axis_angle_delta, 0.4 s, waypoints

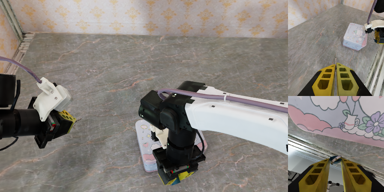R 139 -67 83, -25 2 -97, 44 -89 -13, 23. L 230 193 171, 49 -60 -62, -77 -64 1, 1. Camera -98 -19 697, 62 6 -78, 7 -100 -2

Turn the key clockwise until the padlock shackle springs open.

right position: 0.6 0.9 2.4; rotation: 0.65 -0.58 0.49 21.7; gripper: 0.0
left rotation: -0.28 0.69 -0.67 0.1; gripper: 0.0
